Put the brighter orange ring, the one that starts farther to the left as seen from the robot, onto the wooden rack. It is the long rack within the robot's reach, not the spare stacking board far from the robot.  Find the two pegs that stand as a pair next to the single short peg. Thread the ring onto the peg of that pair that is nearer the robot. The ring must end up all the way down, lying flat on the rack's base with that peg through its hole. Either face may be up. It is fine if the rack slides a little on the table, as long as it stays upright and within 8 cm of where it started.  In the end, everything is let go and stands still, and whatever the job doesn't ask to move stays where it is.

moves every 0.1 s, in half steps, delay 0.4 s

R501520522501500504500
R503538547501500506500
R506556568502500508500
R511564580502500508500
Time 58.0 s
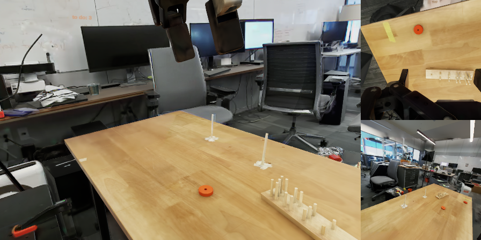C517 R506507309522597497465511593084e377416285

R514568583501502506500
R513554565
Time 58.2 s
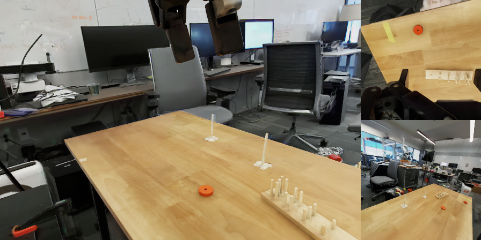C517 R506508309521598497464511593084e378416285

R515552564501502504500
R516552566503502503500
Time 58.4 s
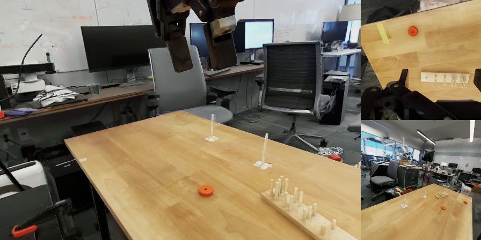C517 R506511314519598497463510592084e382414286

R518554574503502505500
R517542564
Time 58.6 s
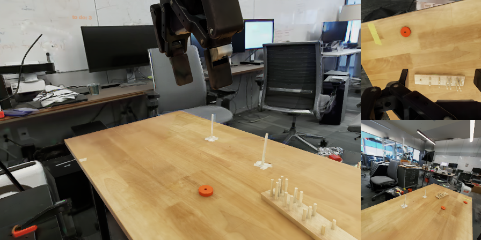C517 R506517320517598497462510592084e387413287

R520544565
R523548571503504503500
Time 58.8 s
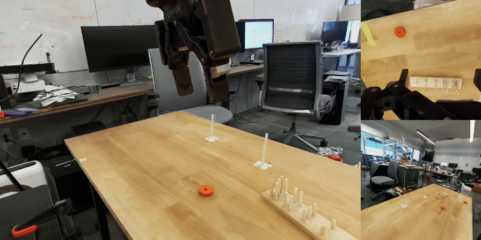C517 R506521324516599497462509592084e391411289

R523554579503504505500
R520544567503504505500
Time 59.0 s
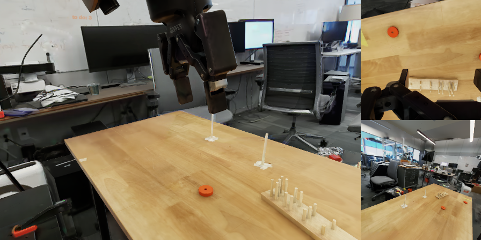C517 R506525328515599497462508592084e395410291

R523548569501502506500
R523552571
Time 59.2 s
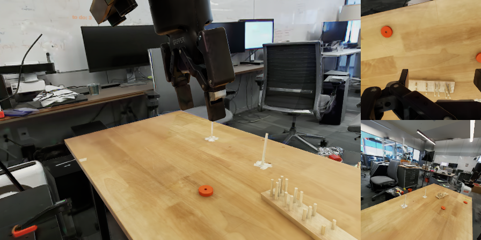C517 R506528333514599497461508592084e400410293

R523558579503502505500
R520548567
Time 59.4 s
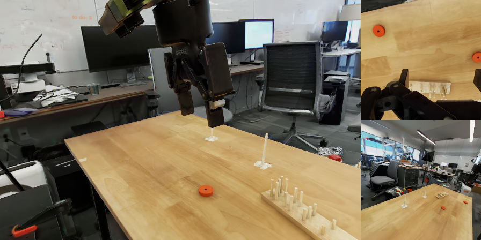C517 R506532337512599498461507592084e404409296

R521550569503504505500
R522552573503504503500
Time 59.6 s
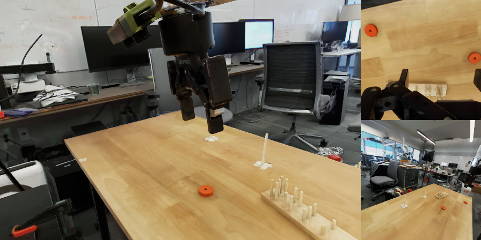C517 R507536341511599498461506592084e409409298

R521558579503504503500
R518548568
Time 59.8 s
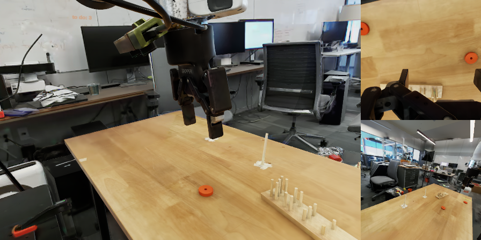C517 R507540346509600498461505592084e414410301

R519554570501504506500
R521558571503504505500
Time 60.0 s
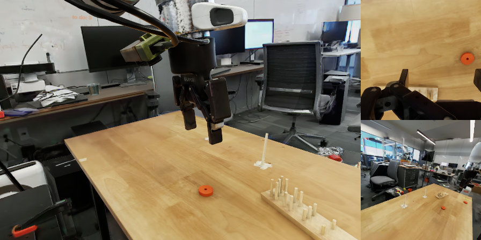C517 R508544350508600498460505592084e419410304

R522564577503504505500
R522554565
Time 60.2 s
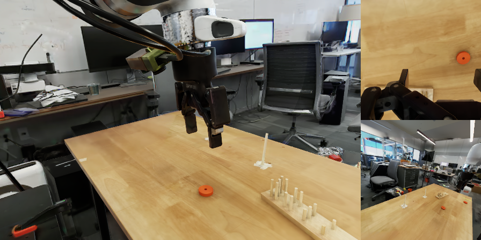C517 R508548355507600498460504592084e423411307

R519560563503502503500
R518562559503502503500
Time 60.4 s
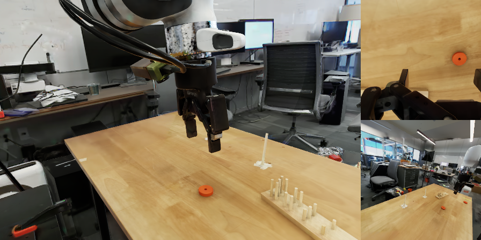C517 R508552359505600498460504592084e428413310

R518562557503504503500
R517558554503504503500
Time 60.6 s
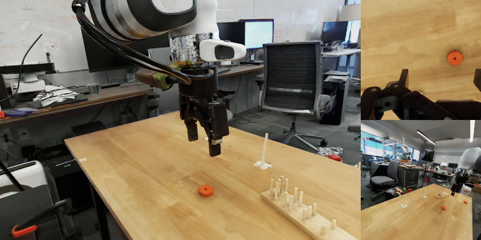C517 R509556364504600499460503592084e432415314

R517544543
R515536538
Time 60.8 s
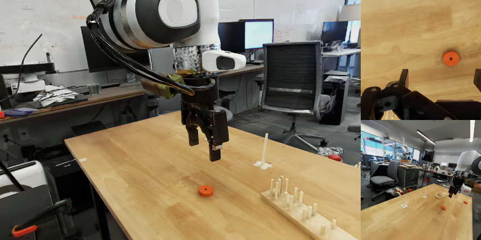C517 R509560367502600499460502592084e437417317

R516528531
R513524530
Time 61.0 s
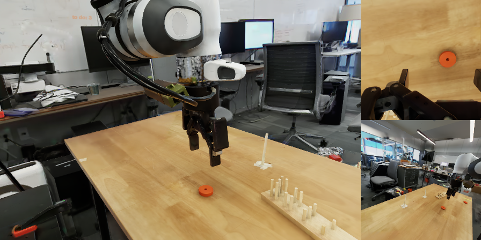C517 R510565370501600499460502591084e441419320

R512522526
R512520524
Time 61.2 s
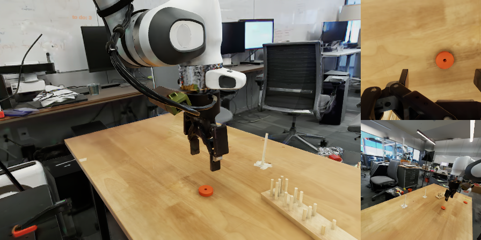C517 R510569373500600499460501591084e444422322

R511518522
R511516522
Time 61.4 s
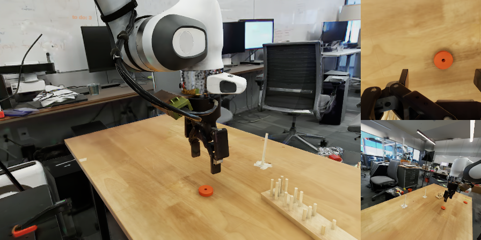C517 R510571374500600499460501592084e445423323

R511516520
R510512518
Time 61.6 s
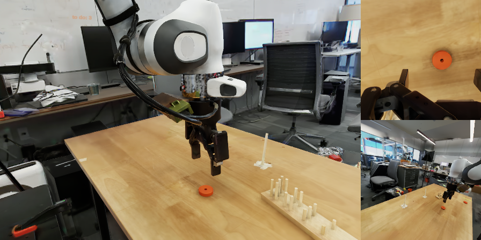C517 R510573375500600499460501592084e447424324

R511508514
R511502512
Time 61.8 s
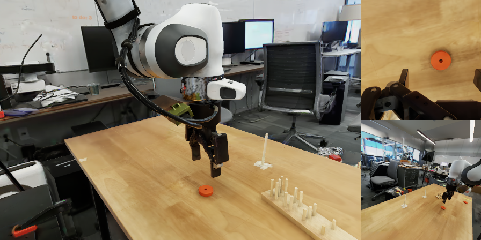C517 R510574376499600499460501592084e448425325

R513500511
R511498510
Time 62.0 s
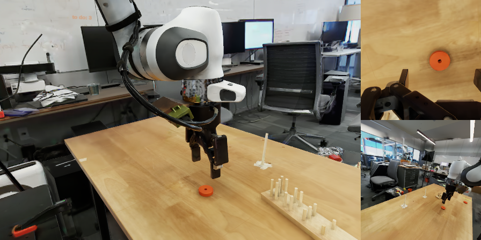C517 R510575377499600499460500592084e448426326

R511498510
R508498508
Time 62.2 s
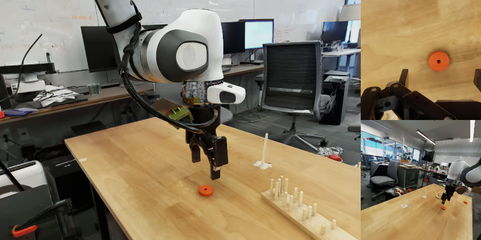C517 R510576377499600499460500592084e449427326

R507500504
R504500501
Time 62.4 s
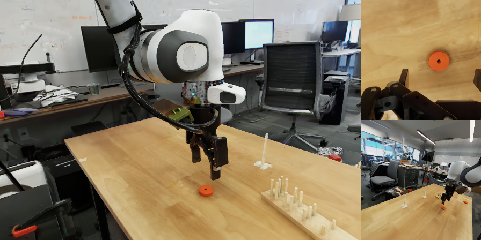C517 R511576377499600499460500592084e449427326

hold
hold
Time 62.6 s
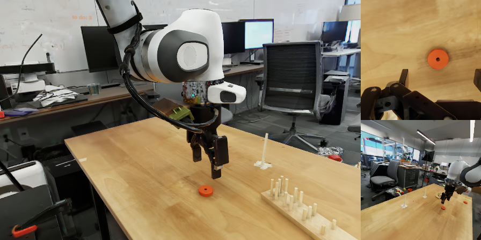C517 R511576378500600500461500592084e449427327

hold
hold
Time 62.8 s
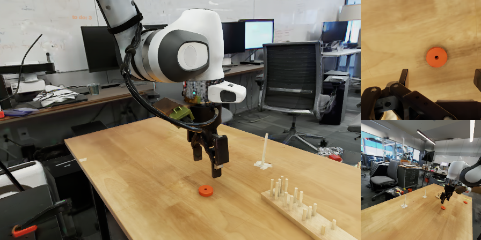C517 R512576379500600500461500592084e449427327

hold
hold
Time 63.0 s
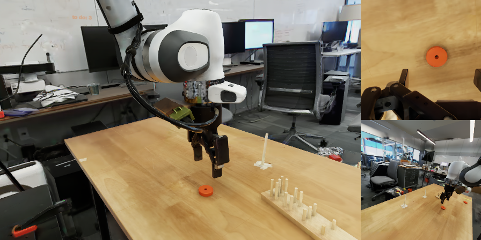C517 R512576379500600500461500592084e449427327

R496518501500500502472
R494536501500500502472
R495536503500500502474
R495542503500500500485
R499540504500500500495
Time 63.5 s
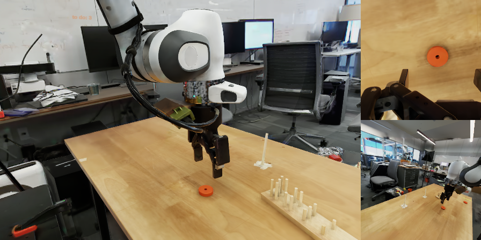C517 R512576378501600500461500592083e449427327

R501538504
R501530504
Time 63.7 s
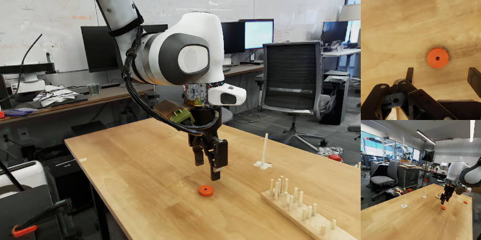C517 R511578378500600500461500592067e450428328

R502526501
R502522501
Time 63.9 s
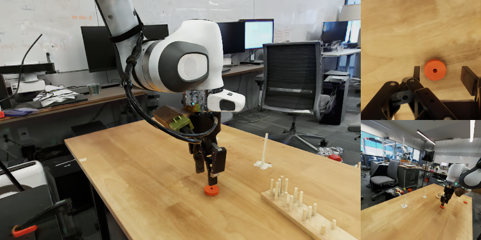C517 R511581378500600500461500592056e452430329

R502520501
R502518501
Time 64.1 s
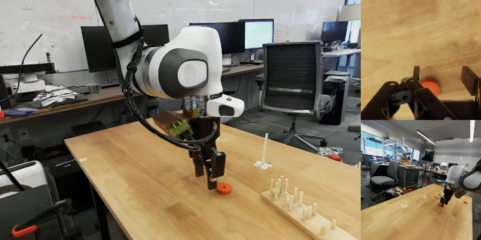C517 R511584379500600500461500592056e453431330

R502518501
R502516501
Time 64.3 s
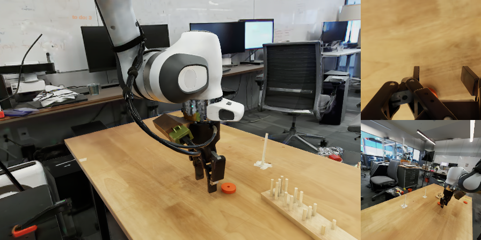C517 R511586379500600500461500592057e454432331

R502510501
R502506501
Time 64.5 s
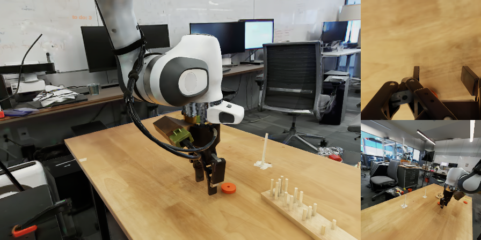C517 R511587379500600500461500592057e454433331

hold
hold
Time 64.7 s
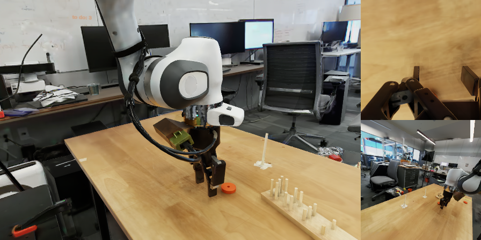C517 R511588379500600500461500592057e455434332

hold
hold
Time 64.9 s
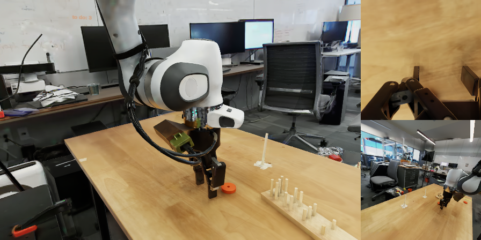C517 R511589379500600500461500592057e455434332

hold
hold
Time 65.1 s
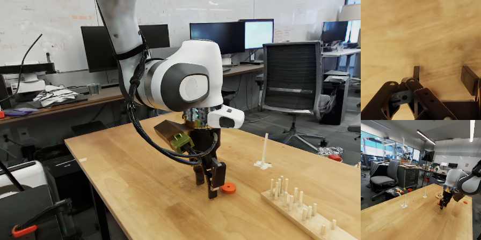C517 R511589379500600500461500592057e456435332

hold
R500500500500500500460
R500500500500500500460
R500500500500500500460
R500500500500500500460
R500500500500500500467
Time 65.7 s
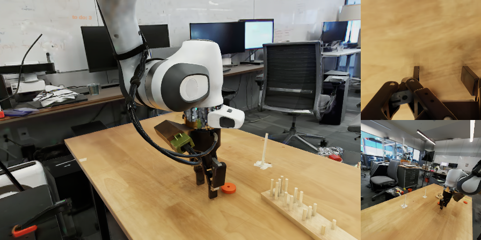C517 R511589379500600500461500592055e456435332

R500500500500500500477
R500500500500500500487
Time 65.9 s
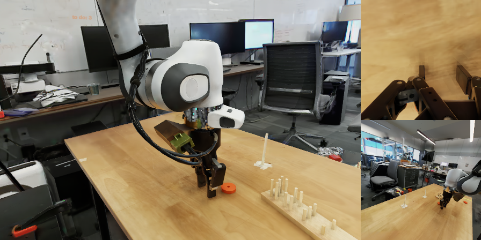C517 R511589379500600500461500592039e456435332

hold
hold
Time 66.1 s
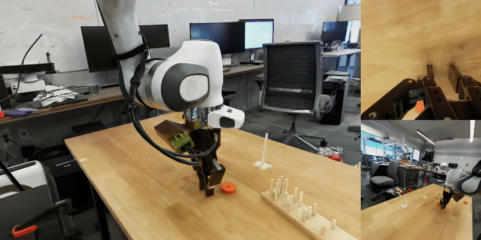C517 R511589379500600500461500592019e456435332

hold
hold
